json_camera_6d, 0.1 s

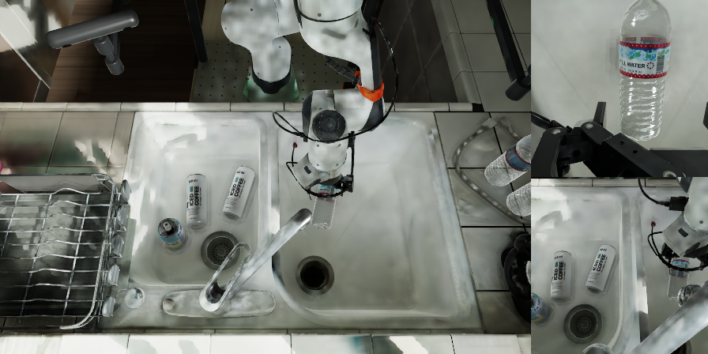R 175 38 1039, 12 42 90, 96 18 -21, 88. Camera 839, 0 -41 -91
{"arm": {"position": [0.175, 0.038, 1.039], "rotation": [0.255, -0.888, 0.383, 0.960, 0.185, -0.211], "gripper": 0.088}}

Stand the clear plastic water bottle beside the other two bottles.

{"arm": {"position": [0.179, 0.048, 1.062], "rotation": [0.262, -0.888, 0.377, 0.957, 0.190, -0.218], "gripper": 0.088}}
